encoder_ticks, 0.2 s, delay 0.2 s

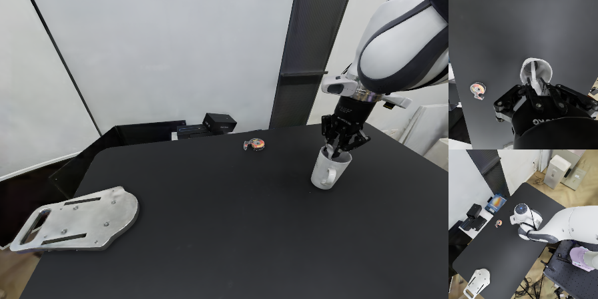R joints 4 31 0 -117 2 148 -93, 590 44 141, 0 0 -100, -99 -11 0, 27. Camera 270 458 473, 76 -19 -63, -24 -97 1
2095,2398,2051,712,2066,3732,988,27

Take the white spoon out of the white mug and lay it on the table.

2106,2247,2055,689,2063,3605,1008,0
